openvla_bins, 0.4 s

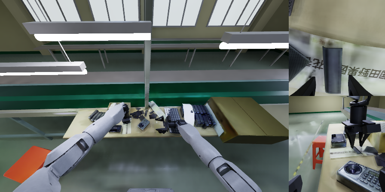R 105 241 787, -100 -1 0, 0 -69 73, 89. L -172 248 900, 0 72 69, 24 67 -70, 37. Base. Camera 834, 0 -72 -69

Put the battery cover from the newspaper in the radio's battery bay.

128 128 128 128 128 128 255 127 140 134 126 127 128 108 128 128 128
